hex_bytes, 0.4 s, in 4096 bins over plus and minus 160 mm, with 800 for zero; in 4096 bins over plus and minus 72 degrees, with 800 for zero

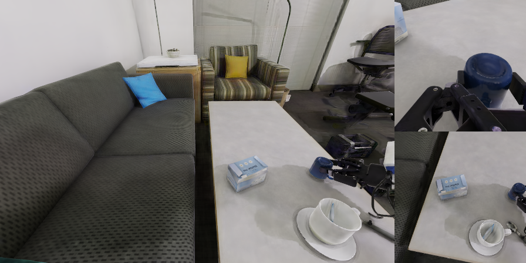R 487 453 440, -62 34 70, 74 -1 67, 59. Camera 511, -1 55 84, 100 2 0

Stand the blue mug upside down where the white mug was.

8067F78057FA8037F9000
